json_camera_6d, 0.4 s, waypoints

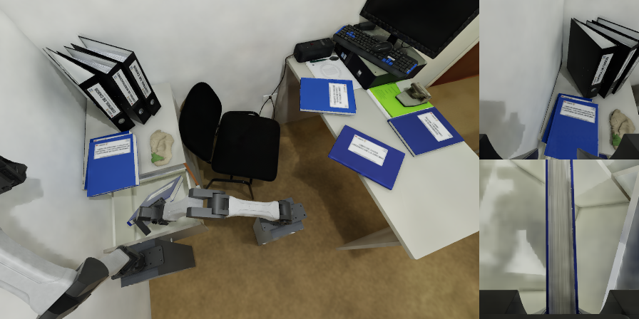R -386 213 1039, -51 0 86, -49 -82 -29, 27. L -591 33 538, -41 -51 76, 88 -43 19, 46. Camera 906, 0 -42 -91
{"right": {"position": [-0.386, 0.213, 1.039], "rotation": [-0.708, 0.569, -0.419, -0.491, -0.822, -0.288], "gripper": 0.027}, "left": {"position": [-0.591, 0.033, 0.538], "rotation": [-0.229, -0.747, -0.624, 0.883, -0.429, 0.189], "gripper": 0.046}}

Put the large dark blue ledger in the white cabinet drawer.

{"right": {"position": [-0.404, 0.193, 1.048], "rotation": [-0.772, 0.461, -0.437, -0.305, -0.873, -0.382], "gripper": 0.000}, "left": {"position": [-0.591, 0.034, 0.539], "rotation": [-0.222, -0.753, -0.620, 0.884, -0.423, 0.197], "gripper": 0.046}}
